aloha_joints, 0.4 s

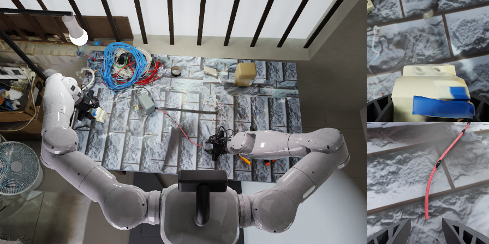R joints 2 -40 -52 -116 65 8 -2, 302 -64 35, 17 59 -79, 96 -28 0, 32. L joints -6 -34 41 -48 -32 -32 -71, 429 470 112, -6 -25 -97, -97 23 0, 50. Camera -23 48 1292, 34 1 -94, 3 -100 0
[-0.108, -0.587, 0.716, -0.843, -0.552, -0.558, -1.236, 0.55, 0.033, -0.690, -0.914, -2.020, 1.138, 0.135, -0.028, 0.36]

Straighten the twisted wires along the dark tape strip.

[-0.108, -0.587, 0.716, -0.843, -0.552, -0.558, -1.236, 0.08, -0.028, -0.759, -0.883, -1.963, 1.162, 0.120, -0.053, 0.30]
